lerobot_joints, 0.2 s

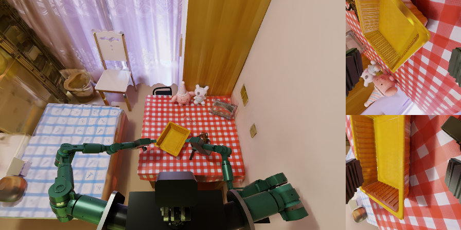R joints -89 99 104 -94 27 65 27, 474 -128 114, 45 53 -72, -36 -63 -69, 79. L joints 27 49 24 -82 33 7 4, 485 168 129, 39 -65 -65, 4 72 -69, 80. Camera -95 8 1383, 55 -1 -83, -2 -100 0
{"right_j1.pos": -89.2, "right_j2.pos": 99.1, "right_j3.pos": 103.7, "right_j4.pos": -94.5, "right_j5.pos": 27.3, "right_j6.pos": 65.1, "right_j7.pos": 26.9, "right_grip.pos": 98, "left_j1.pos": 26.7, "left_j2.pos": 49.3, "left_j3.pos": 23.9, "left_j4.pos": -82.5, "left_j5.pos": 33.0, "left_j6.pos": 7.4, "left_j7.pos": 4.0, "left_grip.pos": 100}

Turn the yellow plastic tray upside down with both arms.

{"right_j1.pos": -87.7, "right_j2.pos": 99.8, "right_j3.pos": 103.3, "right_j4.pos": -89.0, "right_j5.pos": 26.6, "right_j6.pos": 60.8, "right_j7.pos": 25.9, "right_grip.pos": 86, "left_j1.pos": 26.8, "left_j2.pos": 49.0, "left_j3.pos": 23.4, "left_j4.pos": -82.5, "left_j5.pos": 33.3, "left_j6.pos": 7.2, "left_j7.pos": 4.1, "left_grip.pos": 100}
